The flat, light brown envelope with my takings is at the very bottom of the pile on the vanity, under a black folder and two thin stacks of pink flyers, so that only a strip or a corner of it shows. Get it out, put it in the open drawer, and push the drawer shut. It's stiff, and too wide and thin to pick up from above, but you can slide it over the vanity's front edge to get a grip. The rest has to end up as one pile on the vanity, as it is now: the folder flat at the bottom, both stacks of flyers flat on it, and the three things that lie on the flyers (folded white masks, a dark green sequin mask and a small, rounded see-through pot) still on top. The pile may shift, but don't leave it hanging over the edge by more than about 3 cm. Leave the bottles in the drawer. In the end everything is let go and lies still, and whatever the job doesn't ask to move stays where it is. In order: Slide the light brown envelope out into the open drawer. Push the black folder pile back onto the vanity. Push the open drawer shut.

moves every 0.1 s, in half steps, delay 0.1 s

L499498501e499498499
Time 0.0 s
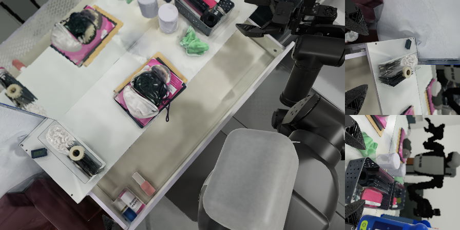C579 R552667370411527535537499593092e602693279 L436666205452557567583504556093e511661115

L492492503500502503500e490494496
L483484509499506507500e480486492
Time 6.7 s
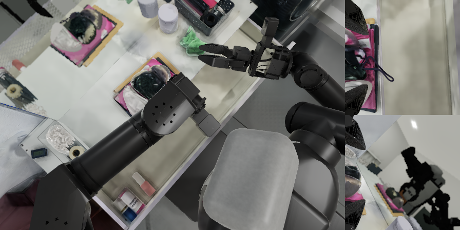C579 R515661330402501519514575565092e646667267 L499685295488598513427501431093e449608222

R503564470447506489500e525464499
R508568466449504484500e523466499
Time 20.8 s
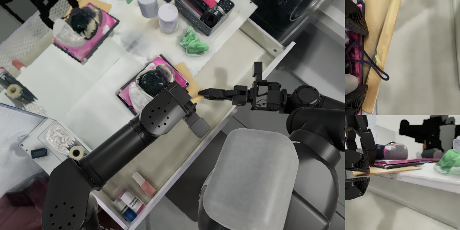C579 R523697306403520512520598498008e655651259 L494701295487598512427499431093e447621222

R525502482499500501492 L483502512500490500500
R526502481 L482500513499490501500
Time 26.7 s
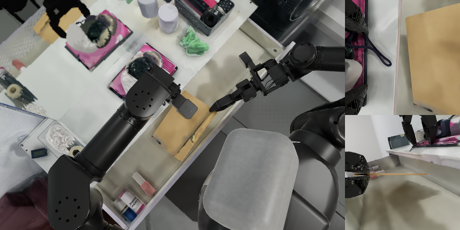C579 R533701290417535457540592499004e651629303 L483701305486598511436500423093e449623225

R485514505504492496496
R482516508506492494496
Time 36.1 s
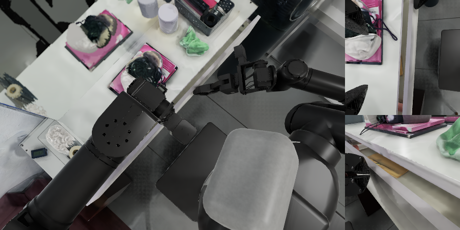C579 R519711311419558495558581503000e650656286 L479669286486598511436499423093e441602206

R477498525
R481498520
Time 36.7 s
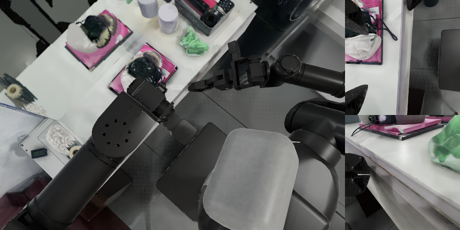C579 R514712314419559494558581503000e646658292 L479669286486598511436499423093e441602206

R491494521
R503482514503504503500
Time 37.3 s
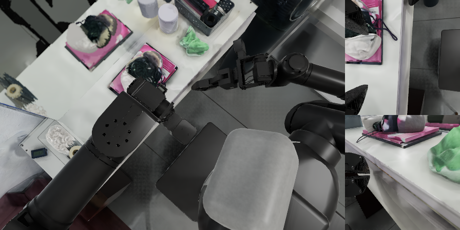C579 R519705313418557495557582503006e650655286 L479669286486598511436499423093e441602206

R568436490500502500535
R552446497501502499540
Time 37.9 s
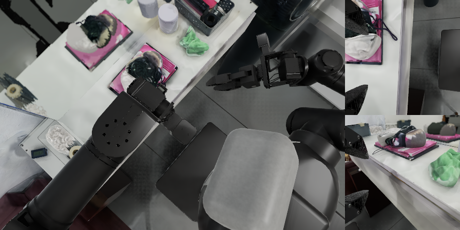C579 R532691311418557496557582503062e657647273 L479669286486598511436499423093e441602206

hold
hold
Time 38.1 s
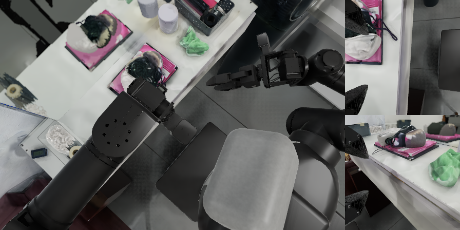C579 R532691311418558496558582503063e657647273 L479669286486598511436499423093e441602206

hold
hold
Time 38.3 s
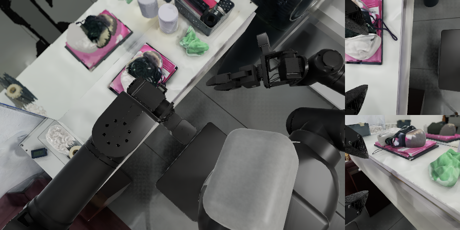C579 R532691311418558496558582503063e657647273 L479669286486598511436499423093e441602206

hold
hold
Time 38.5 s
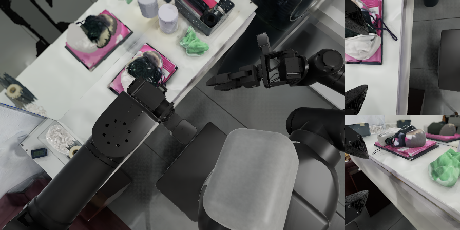C579 R532691311418558496558582503063e657647273 L479669286486598511436499423093e441602206

hold
hold
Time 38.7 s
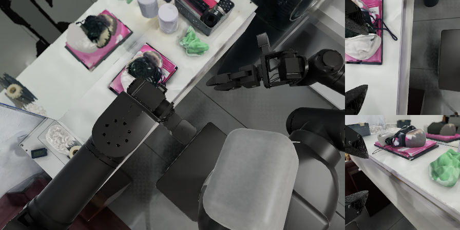C579 R532691311418558496558582503063e657647273 L479669286486598511436499423093e441602206

hold
hold
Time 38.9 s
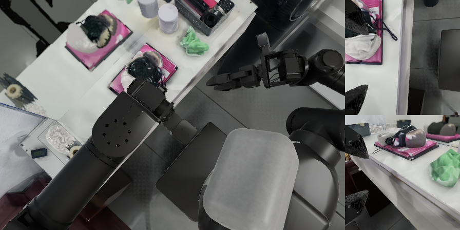C579 R532691311418558496558582503063e657647273 L479669286486598511436499423093e441602206

hold
hold
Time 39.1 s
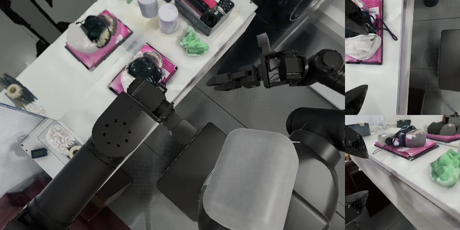C579 R532691311418558496558582503063e657647273 L479669286486598511436499423093e441602206

done
